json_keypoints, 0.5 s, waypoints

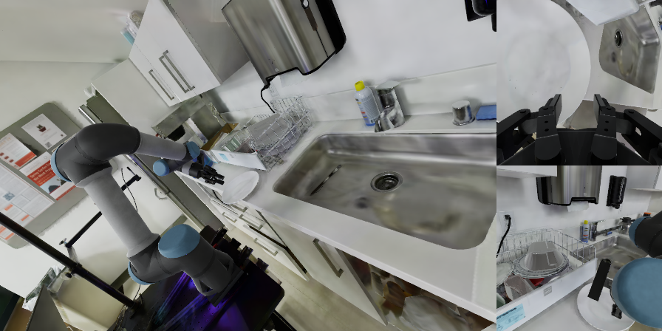R 309 331 270, 33 -64 -70, 19 -68 71, 40. Camera 61 -732 751, 33 84 -43, 66 -53 -54
{"arm": {"points": [269.0, 407.9, 353.7, 303.0, 351.5, 248.9, 314.2, 310.9, 291.6]}}

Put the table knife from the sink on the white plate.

{"arm": {"points": [384.9, 188.8, 375.9, 401.3, 167.9, 255.1, 405.5, 113.4, 280.0]}}
